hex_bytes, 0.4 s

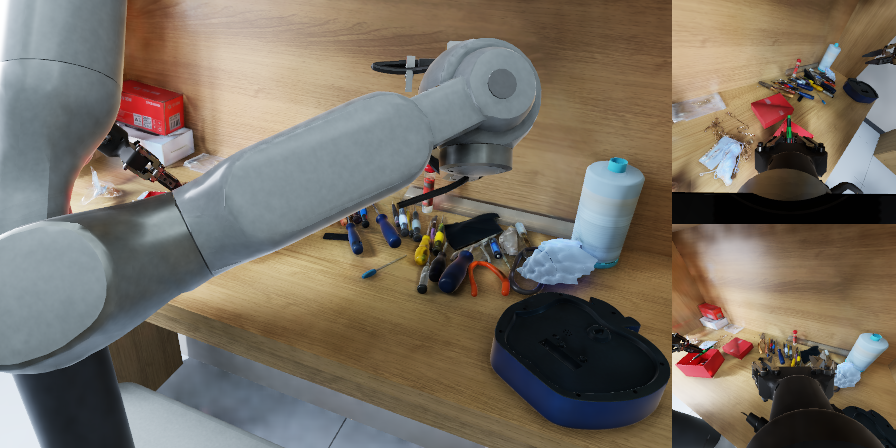R 125 332 702, 2 58 82, 100 2 -4, 89. L -248 448 847, 71 70 8, 36 -26 -90, 13. Camera 541, 0 51 86, 100 0 0

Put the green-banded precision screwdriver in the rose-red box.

8008008008008008000006F87D28EA8286D8794FFF
